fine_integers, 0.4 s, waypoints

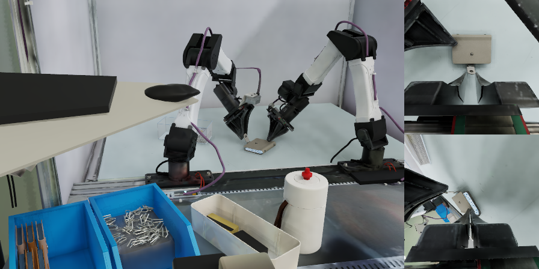R 258 -53 28, -2 71 -70, 2 -70 -71, 0. L 274 41 42, -48 -51 -71, -73 68 1, 20. Camera -1033 393 534, 93 -14 -35, -15 -99 0
25760,-5313,2792,-23508,-365,141,0,27351,4093,4204,9594,-21989,3821,2000

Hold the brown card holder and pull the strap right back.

25021,-6072,1424,-24123,-219,358,0,27005,3768,4036,9449,-21968,3810,1612
